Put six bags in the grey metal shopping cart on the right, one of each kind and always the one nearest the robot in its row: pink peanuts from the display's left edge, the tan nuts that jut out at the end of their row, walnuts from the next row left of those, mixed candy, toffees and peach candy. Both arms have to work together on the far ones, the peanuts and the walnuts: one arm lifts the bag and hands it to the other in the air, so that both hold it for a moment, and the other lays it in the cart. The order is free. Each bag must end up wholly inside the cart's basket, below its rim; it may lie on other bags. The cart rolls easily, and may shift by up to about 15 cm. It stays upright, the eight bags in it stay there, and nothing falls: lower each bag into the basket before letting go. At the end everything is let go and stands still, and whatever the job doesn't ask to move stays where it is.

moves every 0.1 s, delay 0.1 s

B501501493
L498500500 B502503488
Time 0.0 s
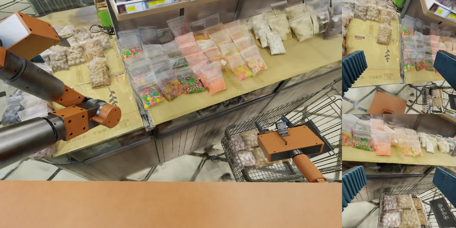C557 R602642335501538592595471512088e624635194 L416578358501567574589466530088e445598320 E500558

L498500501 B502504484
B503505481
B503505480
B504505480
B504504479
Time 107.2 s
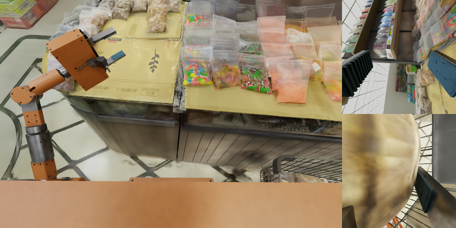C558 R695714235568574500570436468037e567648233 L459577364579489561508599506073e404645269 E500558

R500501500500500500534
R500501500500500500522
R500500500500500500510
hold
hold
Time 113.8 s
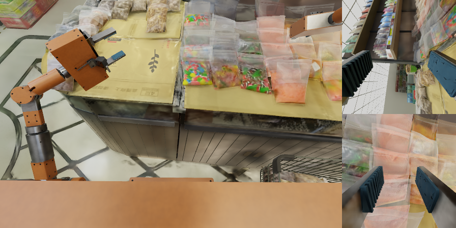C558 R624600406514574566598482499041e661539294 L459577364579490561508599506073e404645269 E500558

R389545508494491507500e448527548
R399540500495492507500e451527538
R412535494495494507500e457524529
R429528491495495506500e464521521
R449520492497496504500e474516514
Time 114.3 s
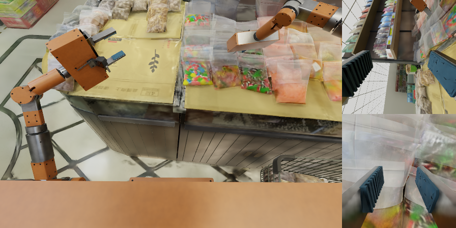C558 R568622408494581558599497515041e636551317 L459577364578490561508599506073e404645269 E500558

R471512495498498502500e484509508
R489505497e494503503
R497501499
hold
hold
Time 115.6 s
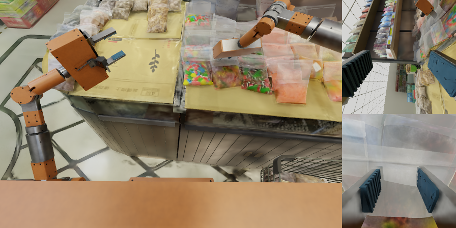C558 R561628407491582557599499516041e630556320 L459577364579490561508599506073e404645269 E500558

R500505500
R500505500
R501505500
R501505500
R500505500
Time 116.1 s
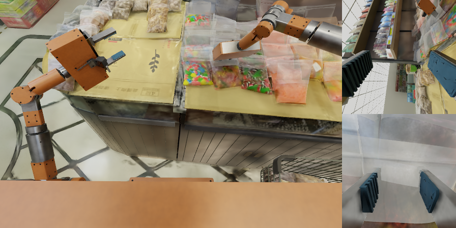C558 R561630407492582557599499516041e630557320 L459577364579490561508599506073e404645269 E500558

R500505500
R500504500
R500500500
R500500500
hold
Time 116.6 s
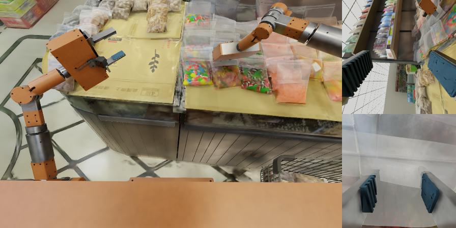C558 R561631408491582557599499516041e631558320 L459577364579490561508599506073e404645269 E500558

hold
R501503494
R503505489
R503505487
R504506486
R504505487
R503505489
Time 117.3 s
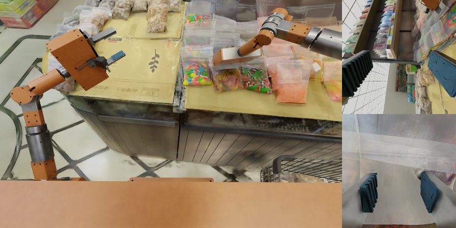C558 R562633402491581557599499516041e633558318 L459577364579490561508599506073e404645269 E500558

R502505488
R502505487499500500500
R503506487498500500500
R503505487
R502505487498500499500
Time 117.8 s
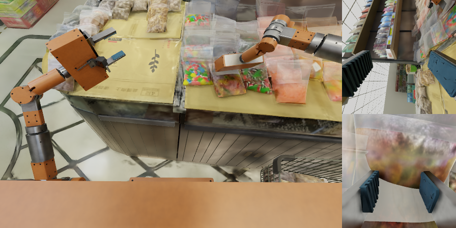C558 R563636395491582556599500516041e636559317 L459577364579490561508599506073e404645269 E500558

R501503492
R501501492
R502502488499500500500
R502502486498500500500
R503501487
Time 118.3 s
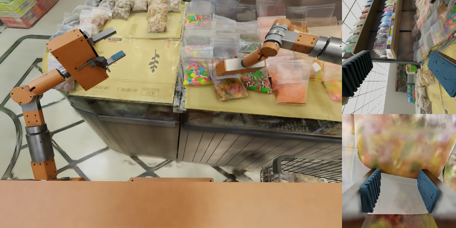C558 R564637390492584554599500515041e638558315 L459577364579490561508599506073e404645269 E500558

R503501487498500499500
R502502486
R502502486498499500500
R502502486
R503502487498500499500
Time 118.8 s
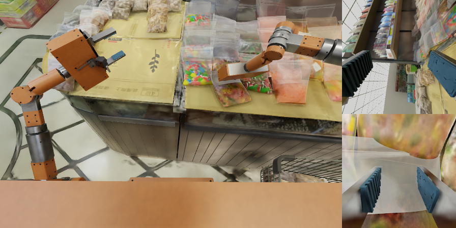C558 R565637382492586551599500516041e641557314 L459577364579490561508599506073e404645269 E500558

R503502486
R502501486498500500500
R502501486
R503502486498500499500
R502502490
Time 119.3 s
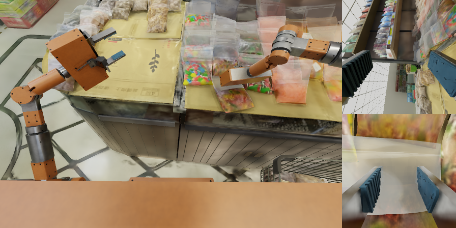C558 R566638375493587548599499515041e643557312 L459577364579490561508599506073e404645269 E500558

R501501491
R502501487499500500500
R503501486498500500500
R503502486
R502502487498500500500
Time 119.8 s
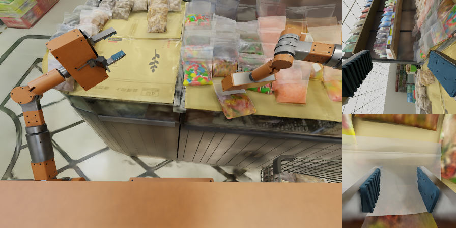C558 R567638368493589546599499515041e645556311 L459577364579490561508599506073e404645269 E500558

R501501491
R500479499
R500458505
R499450509
R498450509
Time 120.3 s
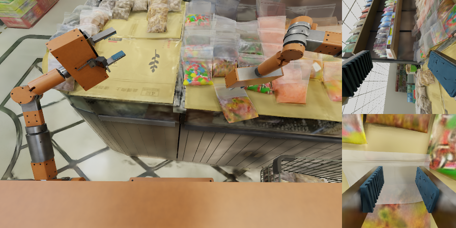C558 R568628366494590543599500516041e646551310 L459577364579490561508599506073e404645269 E500558

R499472505
R500493502
hold
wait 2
R493498504499499500500e492493505
R478491514498499500500e474473513
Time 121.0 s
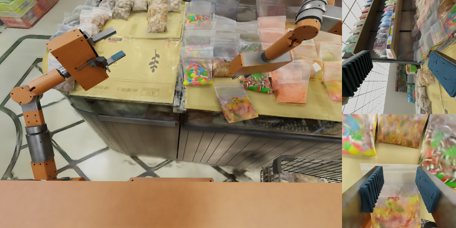C558 R567618368494590544599500515041e644542311 L459577364579490561508599506073e404645269 E500558

R466480529e455451518
R464467541502502499500e444437514
R473461543505504498500e446441506
R484468531505503498500e463460500
R494484514503501499500e484483499
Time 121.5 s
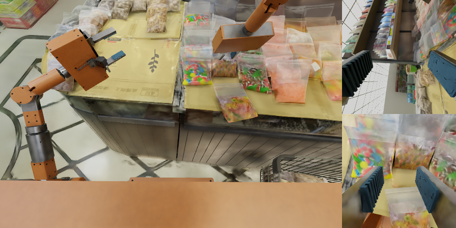C558 R552604384495589545599499512041e624520316 L459577364578490561508599506073e404645269 E500558

R499497502
hold
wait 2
R497505504500501500500e494501503
R491517513500503500500e480504508
R484529524500505500500e465508514
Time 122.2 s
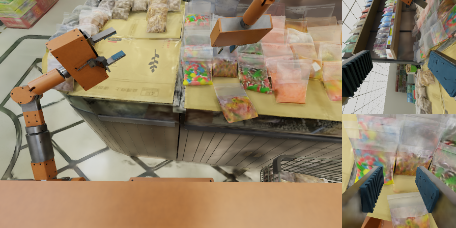C558 R551604388497588547599498510041e618517317 L459577364579490561508599506073e404645269 E500558

R478537532501506500500e452513517
R473538539504506499500e443516517
R470532540506504499500e442517513
R467524536507503500500e446517509
R471514527507501500500e457514504
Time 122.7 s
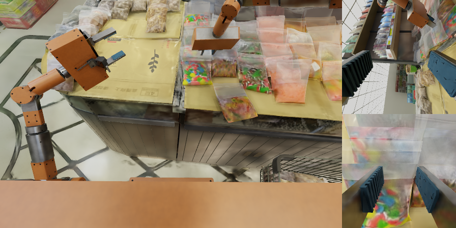C558 R537621410502584554600498499041e593523324 L459577364579490561508599506073e404645269 E500558

R481508517505500501500e474508501
R492503505e489503500
hold
hold
hold
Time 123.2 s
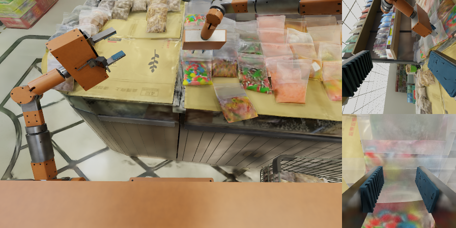C558 R531623414500581558600500500041e583526325 L459577364579490561508599506073e404645269 E500558

hold
R500503500
R500504500
R500505500
R500505500
R500505500
R500505500
R500505500
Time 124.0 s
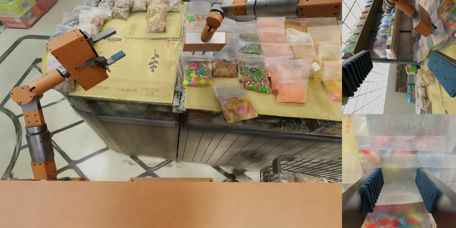C558 R532625414501581558600500500041e583528326 L459577364579490561508599506073e404645269 E500558

R500505500
R500505500
R500505500
R500505500
R500505500
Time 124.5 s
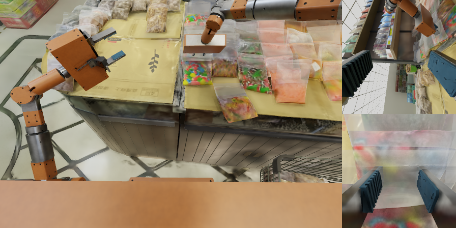C558 R532628414501581558600500499041e583529326 L459577364579490561508599506073e404645269 E500558

R500500500
R500500500
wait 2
R499504495
R499507490
R499505492
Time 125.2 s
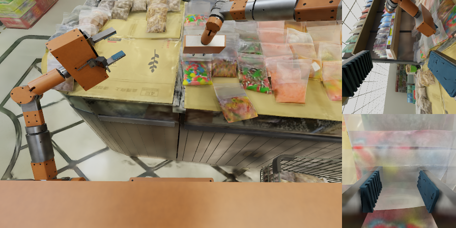C558 R532628414501581559600500500041e583529326 L459577364579490561508599506073e404645269 E500558

R500503490
R500503486498500499500
R500502485
R499501490
R500501491499500500500
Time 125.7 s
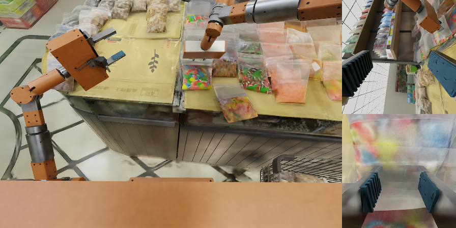C558 R532630408501582557600499499041e583526325 L459577364579490561508599506073e404645269 E500558

R500502488
R500502486498500500500
R500501486
R500501486
R500502486499499500500
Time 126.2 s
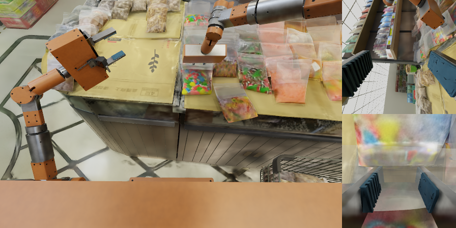C558 R531631401501583555600499499041e583523324 L459577364579490561508599506073e404645269 E500558

R500502488
R500501488498500500500
R500501486
R501502487498500500500
R500502486
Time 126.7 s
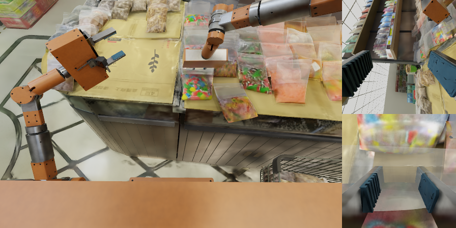C558 R531632394501585553600499499041e584520323 L459577364579490561508599506073e404645269 E500558

R500501491
R500501491499500500500
R500501488498500500500
R500501486
R500502486498500500500
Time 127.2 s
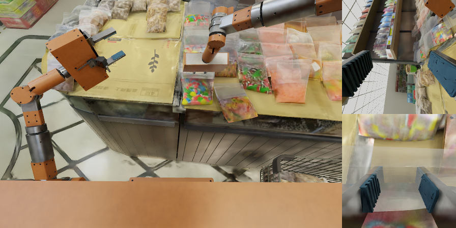C558 R531632387501586551600499499041e584518322 L459577364579490561508599506073e404645269 E500558

R500501492
R500501492
R500501487499499500500
R499501485498499500500
R500501487498500500500
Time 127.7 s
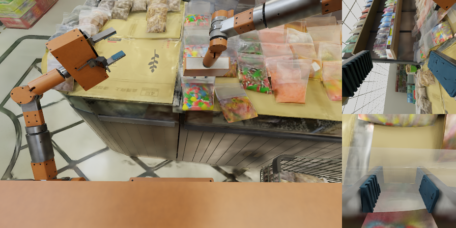C558 R531633381501587549600499500041e584516322 L459577364579490561508599506073e404645269 E500558

R500501487498500500500
R500501486
R500502486498500500500
R500501489
R500479498499500500537
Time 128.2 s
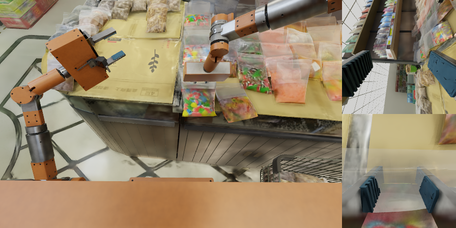C558 R531634374501589545600499500041e585513320 L459577364579490561508599506073e404645269 E500558

R499458505500500500537
R499450509501500500527
R500450508500500500515
R500472505
R499492503
